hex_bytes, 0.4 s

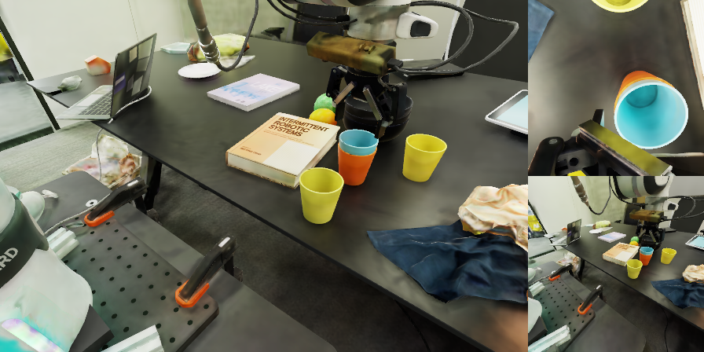R 179 280 546, 1 100 3, -65 -2 76, 91. Camera 412, -1 58 81, 100 2 0

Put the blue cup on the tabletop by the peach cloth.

77082180280380D7F4001
